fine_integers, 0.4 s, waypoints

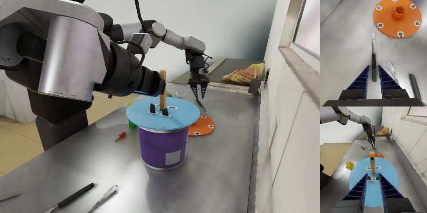R 431 -48 253, -5 91 -41, 100 5 0, 35. L 414 497 38, 31 -48 -82, -83 -56 0, 29. Camera 666 -477 424, -42 81 -41, 89 46 0
43092,-4754,25282,-14628,-15429,-9519,3466,41386,49683,3826,24294,-12983,7577,2910

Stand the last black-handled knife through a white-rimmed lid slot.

43094,-4757,25274,-14630,-15415,-9519,3544,41410,49615,1204,24293,-12979,7572,3534
